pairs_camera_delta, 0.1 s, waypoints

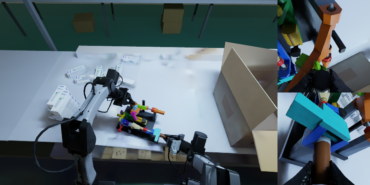R 154 254 808, -75 -24 62, 27 -96 -5, 21. L -47 55 819, 59 39 71, 33 -92 24, 20. Camera 872, -1 -62 -78

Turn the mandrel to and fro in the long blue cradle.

R: position x=-2 y=+1 z=-1 rotation rx=+0.0 ry=-0.8 rz=-0.2 grip=+20 | L: position x=-1 y=-1 z=+0 rotation rx=+0.3 ry=-0.2 rz=+0.0 grip=-20
